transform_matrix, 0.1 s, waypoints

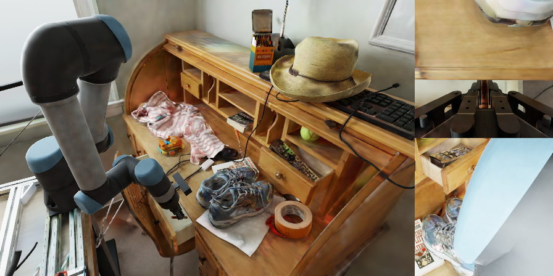R 331 -234 99, 30 0 -95, 0 -100 0, 9. Camera 121 -761 856, 43 69 -58, 85 -53 0
matrix: 0.954 -0.001 0.299 0.331 -0.001 -1.000 0.000 -0.234 0.299 0.000 -0.954 0.099; gripper: 0.009

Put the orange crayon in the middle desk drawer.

matrix: 0.894 0.000 0.447 0.337 -0.002 -1.000 0.006 -0.234 0.447 -0.006 -0.894 0.064; gripper: 0.000
